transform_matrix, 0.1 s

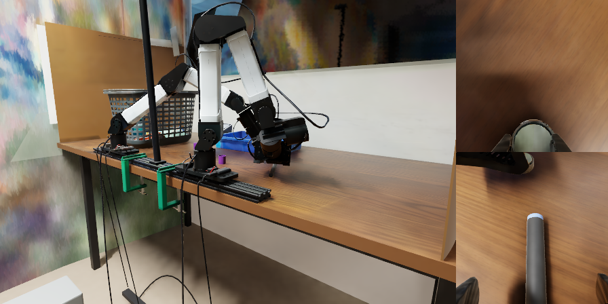R 233 -335 40, 76 38 -54, 44 -90 -2, 63. L 344 -257 25, 31 -46 -83, -83 -56 0, 20. Camera -519 -792 242, 74 64 -20, 66 -75 0
right matrix: 0.487 0.437 0.756 0.233 0.222 -0.899 0.377 -0.335 0.845 -0.016 -0.535 0.040; gripper: 0.063
left matrix: 0.470 -0.827 0.307 0.344 -0.688 -0.562 -0.459 -0.257 0.552 0.004 -0.834 0.025; gripper: 0.020

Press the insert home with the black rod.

right matrix: 0.487 0.437 0.756 0.233 0.221 -0.899 0.377 -0.335 0.845 -0.016 -0.534 0.040
left matrix: 0.441 -0.828 0.347 0.340 -0.645 -0.561 -0.518 -0.254 0.624 0.004 -0.782 0.098; gripper: 0.014
